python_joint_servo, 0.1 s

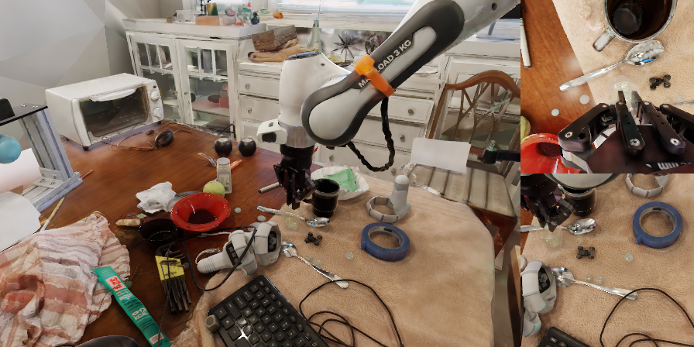R joints -14 26 12 -115 -10 140 -63, 608 -16 87, 0 0 -100, -93 38 0, 16. Camera 362 541 538, 45 -73 -52, -85 -52 0
arm.servo_j([-0.237, 0.446, 0.213, -1.998, -0.173, 2.436, -1.104])
arm.gripper.move(0.016)

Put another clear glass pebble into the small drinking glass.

arm.servo_j([-0.233, 0.481, 0.207, -1.981, -0.182, 2.455, -1.095])
arm.gripper.move(0.000)
